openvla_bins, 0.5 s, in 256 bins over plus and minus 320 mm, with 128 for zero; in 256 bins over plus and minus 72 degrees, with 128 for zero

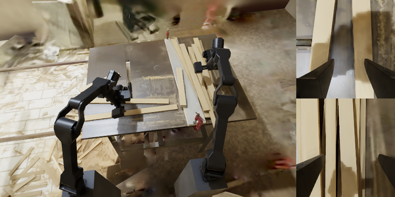R 355 -172 1076, 7 13 99, 99 -13 -5, 86. L -134 46 1005, 37 46 81, 10 84 -53, 48. Camera 900, -2 -54 -84

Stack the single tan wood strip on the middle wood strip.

128 126 126 128 131 128 255 125 119 131 126 131 131 141
